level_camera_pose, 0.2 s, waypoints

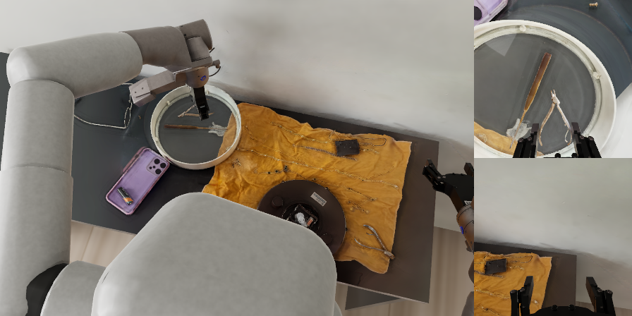R 427 844 310, 7 57 82, 100 0 -9, 70. L -92 987 520, 0 100 0, -35 0 94, 44. Camera 1023, 0 93 36, 100 0 0
R607711327507557582600500491070 L477747380500600500465500594044

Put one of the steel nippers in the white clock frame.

L477748380499600500465500594000
